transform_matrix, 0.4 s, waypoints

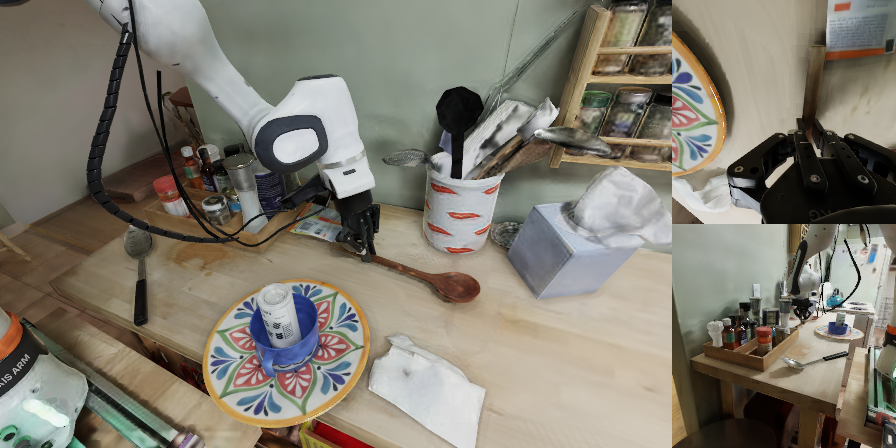R 486 -326 27, 0 -22 -98, 100 -8 2, 16. Camera 22 -546 469, 69 43 -58, 48 -87 -8
matrix: 0.080 0.997 -0.002 0.486 0.972 -0.078 -0.219 -0.326 -0.219 0.016 -0.976 0.027; gripper: 0.016

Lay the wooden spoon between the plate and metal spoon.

matrix: 0.082 0.996 -0.017 0.478 0.975 -0.084 -0.204 -0.320 -0.205 0.000 -0.979 0.041; gripper: 0.000
